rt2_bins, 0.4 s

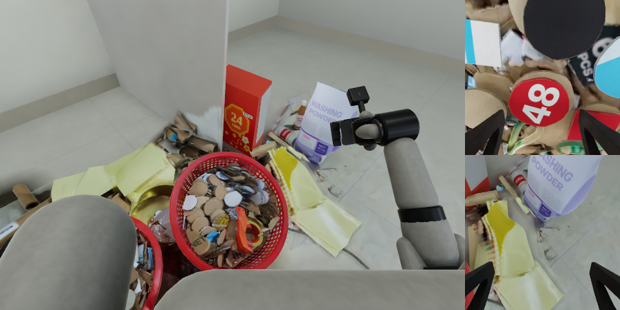R 591 -284 477, 75 -13 -65, 2 -98 22, 89. L 313 540 179, 0 0 -100, -60 -80 0, 67. Base. Camera 65 60 914, 70 0 -72, 0 -100 0

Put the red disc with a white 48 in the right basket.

0 128 128 128 128 128 128 4 129 127 121 128 127 128 60 128 128 128
